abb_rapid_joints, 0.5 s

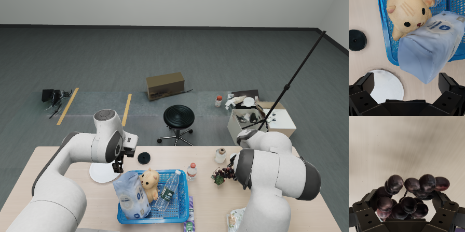R joints 0 22 -19 -127 35 121 -20, 454 -328 77, -18 47 -87, -94 -35 1, 70. L joints 0 -40 1 -152 0 113 45, 337 252 320, 0 -2 -100, -100 0 0, 85. Camera -74 1 1110, 68 4 -73, 8 -100 2
T_ROB_R: MoveAbsJ [-0.1,21.9,-19.2,-126.9,35.3,121.1,-20.3], vmax, fine, tool0;
T_ROB_R: g_MoveTo 69.9;
T_ROB_L: MoveAbsJ [-0.1,-39.7,1.0,-152.4,-0.3,112.9,45.5], vmax, fine, tool0;
T_ROB_L: g_MoveTo 85.0;

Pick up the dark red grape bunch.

T_ROB_R: MoveAbsJ [1.2,14.1,-19.7,-127.8,31.1,116.7,-14.2], vmax, fine, tool0;
T_ROB_R: g_MoveTo 40.1;
